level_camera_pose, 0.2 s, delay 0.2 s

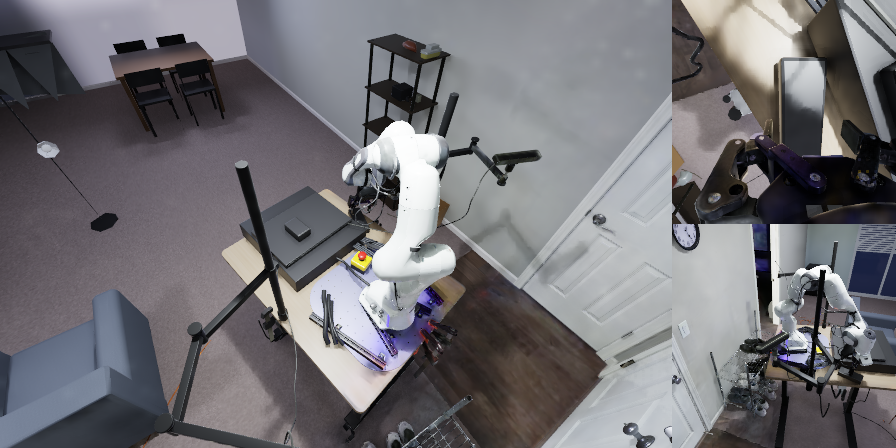R 124 1058 1057, -10 99 -12, -96 -12 -27, 82. Camera 1141, 0 73 68, 100 0 0
R531765514490599488404488473082

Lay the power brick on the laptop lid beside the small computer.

R530764513479597485406476475083
